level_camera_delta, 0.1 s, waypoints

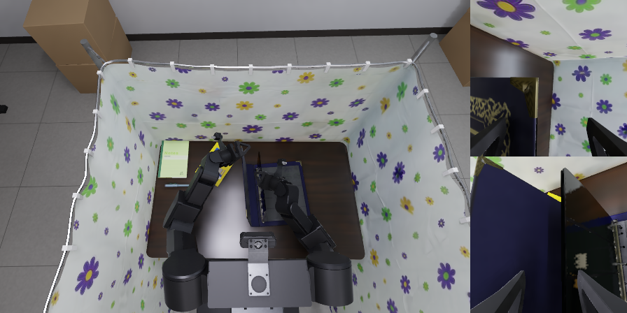R 95 1053 371, -53 60 60, 78 62 8, 45. L 23 1003 464, 75 45 48, 49 -87 5, 71. Camera 1289, -1 92 40, 100 1 0

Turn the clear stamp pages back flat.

R490517498498498501484 L470508496501498500500
